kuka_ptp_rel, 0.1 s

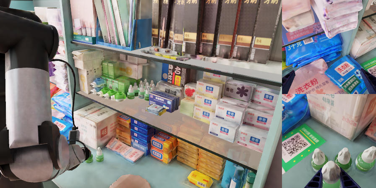R joints 10 -29 47 -90 21 -3 -65, 218 -27 95, 58 64 -49, 74 -67 0, 26. L joints 52 43 45 -125 108 49 145, 242 414 381, 75 -31 -59, -38 -92 0, 103. Camera -227 -765 749, 71 59 -39, 64 -77 1

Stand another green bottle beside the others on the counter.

R: PTP_REL {A1 -0.60, A2 1.70, A3 -0.80, A4 3.69, A5 0.25, A6 -2.06, A7 -0.65}
R: GRIP(15.5)
